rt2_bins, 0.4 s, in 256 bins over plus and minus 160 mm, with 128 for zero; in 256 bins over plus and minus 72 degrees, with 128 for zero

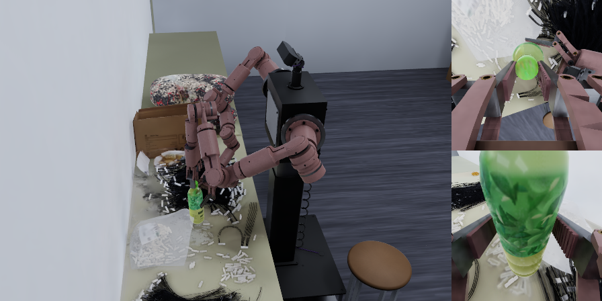R 390 189 143, 58 73 -35, 79 -62 1, 61. L 387 188 249, 0 0 -100, -42 -91 0, 28. Camera 401 1561 1343, -8 -82 -56, -99 10 0

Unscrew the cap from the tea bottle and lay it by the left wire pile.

0 127 128 127 128 128 129 193 128 129 131 128 127 199 255
